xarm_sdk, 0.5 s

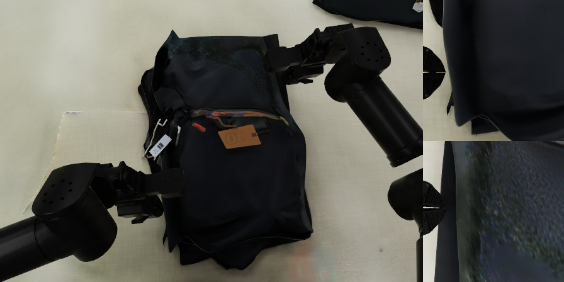R 665 -218 87, 22 13 -97, 97 11 23, 0. L 335 170 87, -10 -21 -97, -99 4 9, 0. Camera 207 50 836, 36 -4 -93, -11 -99 0
right.set_servo_cartesian([665.3, -218.3, 86.5, 166.4, -6.1, 97.7])
right.set_gripper_position(0)
left.set_servo_cartesian([334.9, 169.8, 86.8, 174.7, -12.5, -91.4])
left.set_gripper_position(0)

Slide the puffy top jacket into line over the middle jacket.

right.set_servo_cartesian([672.8, -212.1, 86.4, 166.1, -5.6, 98.6])
left.set_servo_cartesian([329.6, 162.4, 86.7, 174.2, -12.7, -90.2])
